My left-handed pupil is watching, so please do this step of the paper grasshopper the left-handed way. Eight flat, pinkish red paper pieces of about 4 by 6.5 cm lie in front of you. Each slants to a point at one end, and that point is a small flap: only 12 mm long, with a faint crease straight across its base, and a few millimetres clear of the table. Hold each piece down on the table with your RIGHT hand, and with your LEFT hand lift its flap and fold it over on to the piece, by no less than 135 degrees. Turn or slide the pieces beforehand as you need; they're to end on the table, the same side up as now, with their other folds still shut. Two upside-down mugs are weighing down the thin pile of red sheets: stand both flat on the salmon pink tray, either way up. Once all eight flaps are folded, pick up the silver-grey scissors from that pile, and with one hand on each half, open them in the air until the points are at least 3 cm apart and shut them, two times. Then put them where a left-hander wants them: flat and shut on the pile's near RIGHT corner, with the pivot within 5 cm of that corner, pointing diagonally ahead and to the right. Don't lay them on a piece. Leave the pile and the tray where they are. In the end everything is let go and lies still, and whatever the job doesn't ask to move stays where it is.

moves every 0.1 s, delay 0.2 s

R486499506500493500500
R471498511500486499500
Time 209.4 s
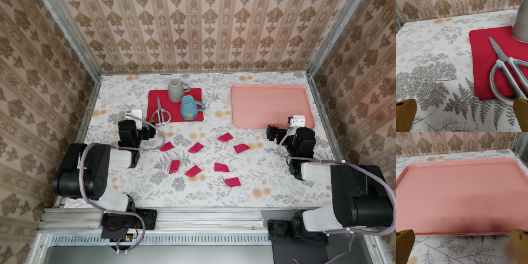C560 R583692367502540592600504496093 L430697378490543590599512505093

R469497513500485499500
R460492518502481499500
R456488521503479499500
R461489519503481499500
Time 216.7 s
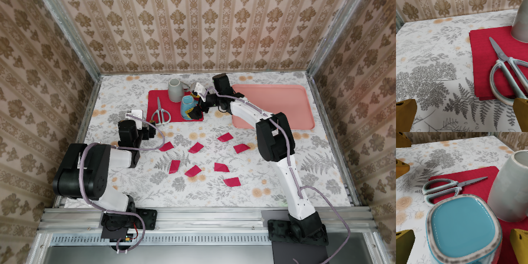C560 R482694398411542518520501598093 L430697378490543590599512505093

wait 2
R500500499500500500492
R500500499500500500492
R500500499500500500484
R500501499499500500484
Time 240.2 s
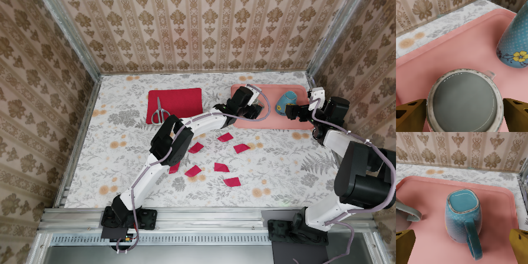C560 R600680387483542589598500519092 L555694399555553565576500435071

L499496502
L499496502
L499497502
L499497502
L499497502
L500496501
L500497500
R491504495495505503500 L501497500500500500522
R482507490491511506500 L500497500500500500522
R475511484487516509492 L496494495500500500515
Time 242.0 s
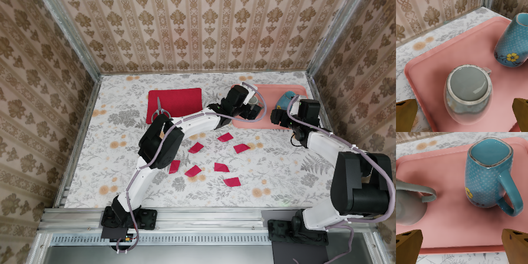C560 R585691378499565576599513491076 L548684394555550567577501436092

R480489487490520508495 L470507466482495498492
R477490485489522509493 L465523463475493497484
R476494482487523509495 L462532462471493497484
R478501478485524509493 L461533461469493497484
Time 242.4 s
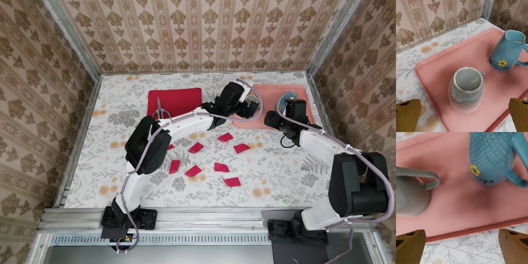C560 R578693375504574568596517476069 L543675388555549567579494439082

R480507477483524509495 L461530460468493496484
R480512475481524509493 L459527462468492495484
R479514473480524508495 L457527462467492494484
R478512472480524508494 L457528460467492495484
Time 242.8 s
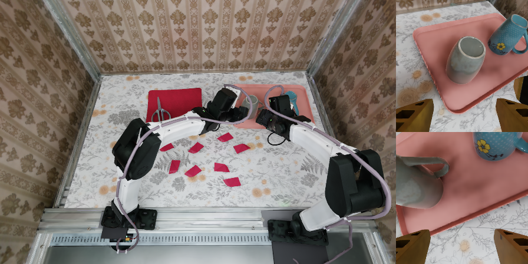C560 R568692371508582557588522457061 L535680379554559560583474450056

R477511472481524508500 L458530458466492495484
R478511471480524508500 L459530456466493495484
R478511470480523507500 L458530455466493495484
R476511469479523508500 L458530455465493494486
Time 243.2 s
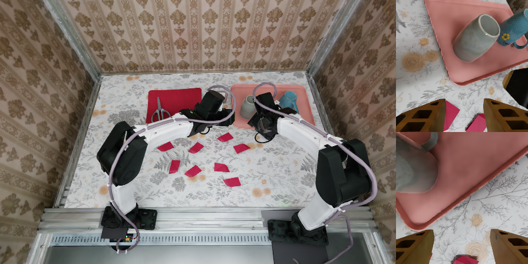C560 R559697366509591541575521438054 L525683372556566551583455467031

R473510468479522509500 L459529454465493494492
R474510468479521509500 L462527454467494495500
R477508469480519507500 L466526456469495496500
R481506471482516506500 L470524459472496497500
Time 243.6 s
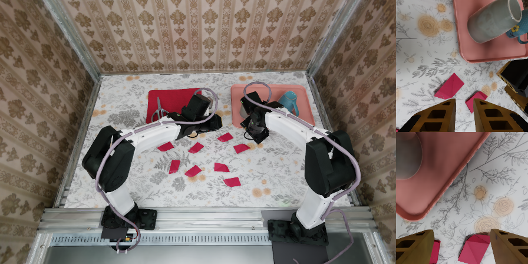C560 R551700361508596526560516422054 L514687365558571540580441488015

R489502475486511504500 L477521464478498499500
R491501476487510503500 L478520466480499499500
R492500478488508502500 L480520467481500500500
R491501480488507502500 L478520468481500500500
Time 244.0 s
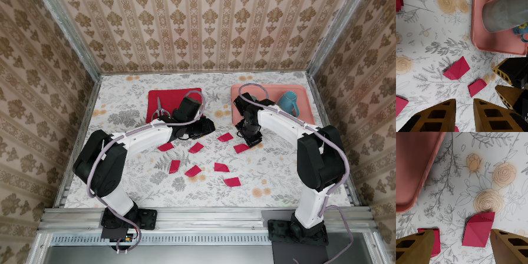C560 R545703357504599514548511413054 L509689360561572532576435503015

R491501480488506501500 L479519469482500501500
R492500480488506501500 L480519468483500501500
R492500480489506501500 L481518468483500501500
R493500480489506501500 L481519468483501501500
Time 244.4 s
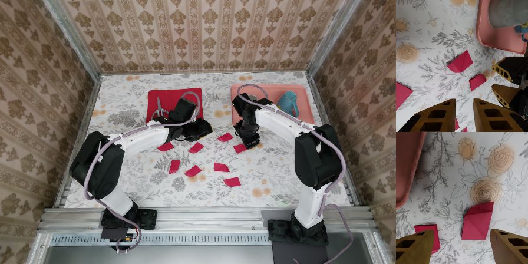C560 R543704356501600509543508410054 L506690358563572529573432510015

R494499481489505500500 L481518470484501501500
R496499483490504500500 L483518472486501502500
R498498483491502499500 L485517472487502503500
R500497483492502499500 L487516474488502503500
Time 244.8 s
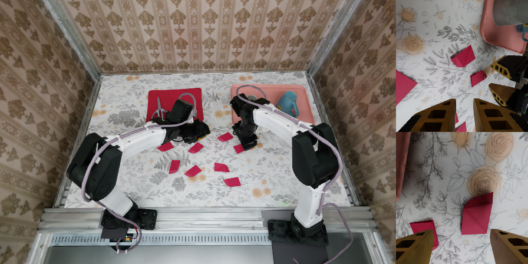C560 R541705355499600506538506408054 L504691356564572526571431515015

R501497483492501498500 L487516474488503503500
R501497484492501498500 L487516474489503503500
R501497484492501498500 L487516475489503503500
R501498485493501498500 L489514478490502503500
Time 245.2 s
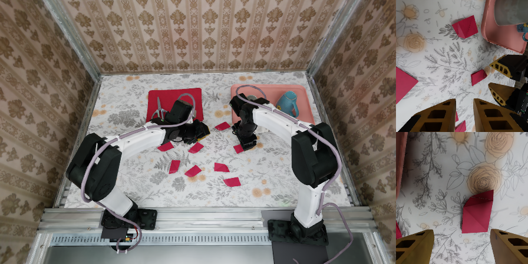C560 R540705354499600505537505407054 L504691355565572525571431516015

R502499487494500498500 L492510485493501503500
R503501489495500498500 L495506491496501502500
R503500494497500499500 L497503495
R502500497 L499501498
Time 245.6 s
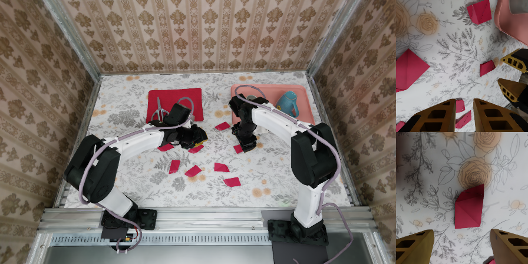C560 R540704352500600501537501407054 L502694350564575518572434520015

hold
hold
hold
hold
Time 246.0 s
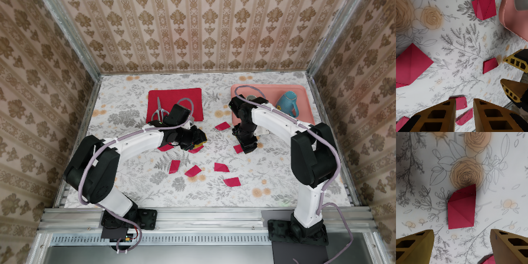C560 R541704350501600498537498407054 L501695349563576517573435521015

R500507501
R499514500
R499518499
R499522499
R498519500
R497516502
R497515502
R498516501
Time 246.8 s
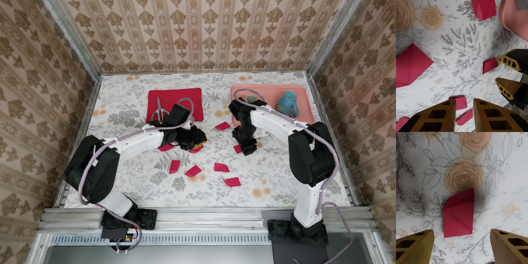C560 R541708349501600497537497407054 L501695349563576517573435521015

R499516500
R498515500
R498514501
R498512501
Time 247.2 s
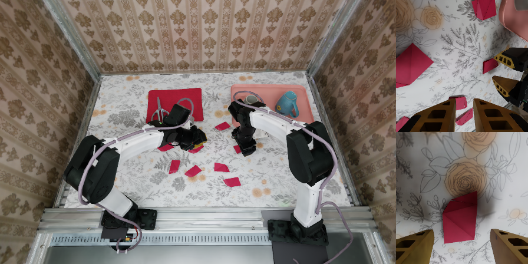C560 R541710350501600498537497407054 L501695349563576517573435521015

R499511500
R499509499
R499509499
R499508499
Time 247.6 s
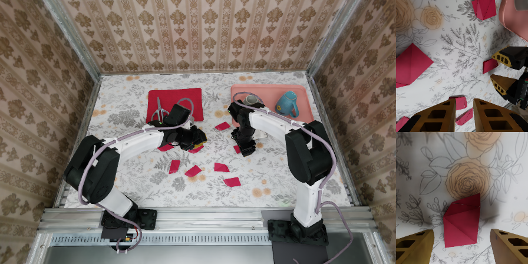C560 R541711350501600498537498407054 L501695349563576517573435521015

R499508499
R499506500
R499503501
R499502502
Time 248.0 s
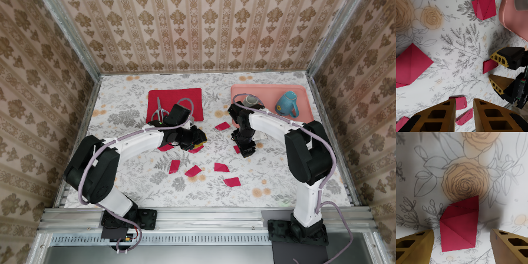C560 R541713349501600498537498407054 L501695349563576517573435521015

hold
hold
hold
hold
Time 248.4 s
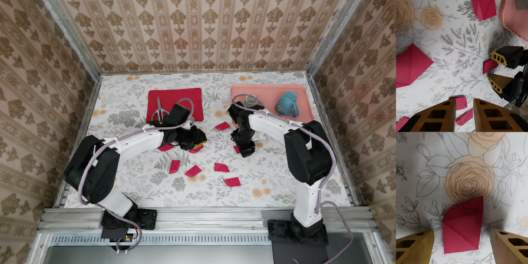C560 R540713350500600499537499407054 L501695349563576517573435521015

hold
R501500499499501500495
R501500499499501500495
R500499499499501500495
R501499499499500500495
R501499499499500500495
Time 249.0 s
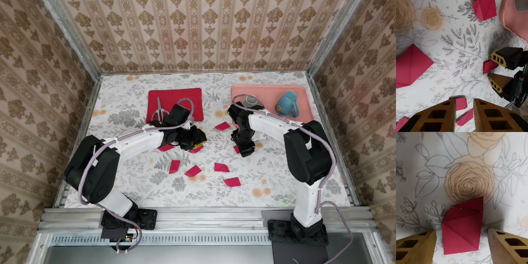C560 R540714350500600499537499407049 L501695349563576517573435521014

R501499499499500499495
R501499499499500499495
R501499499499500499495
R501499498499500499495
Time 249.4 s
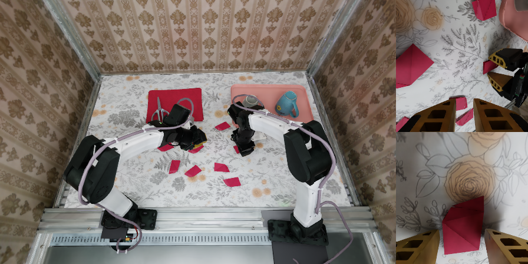C560 R540714350500600499536499407042 L501695349563576517573435521014

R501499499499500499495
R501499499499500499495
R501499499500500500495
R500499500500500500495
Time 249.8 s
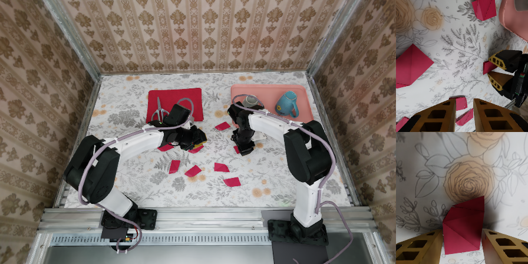C560 R540714350501600499536498407036 L501695349563576517573435521014

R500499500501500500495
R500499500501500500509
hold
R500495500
